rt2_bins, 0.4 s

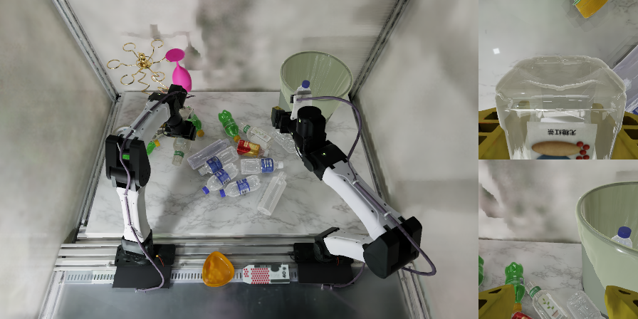R 384 -170 328, 94 16 -29, 14 -99 -7, 62. L 429 197 105, 14 -9 -99, -20 -98 6, 45. Camera -166 -6 965, 50 -1 -87, -1 -100 1

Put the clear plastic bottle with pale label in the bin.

0 106 154 119 134 102 138 84 131 90 150 88 144 161 164
